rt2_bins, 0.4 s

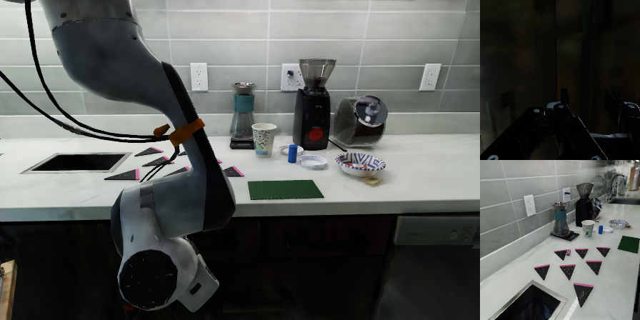R 451 62 -103, 42 68 -60, 35 49 80, 42. Camera 261 -426 351, 53 76 -38, 82 -58 0

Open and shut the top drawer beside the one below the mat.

0 128 128 128 128 129 128 133
